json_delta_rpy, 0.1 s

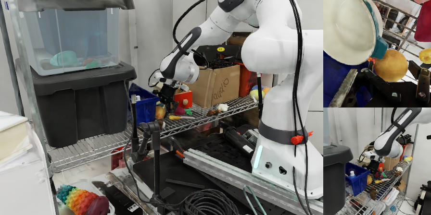R 691 -8 25, 22 31 -93, -86 -40 -33, 78. Camera -428 650 569, 80 -48 -37, -52 -85 -1

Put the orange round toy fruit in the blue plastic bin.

{"arm": {"position": {"x": 0.0, "y": 0.0, "z": 0.3}}}
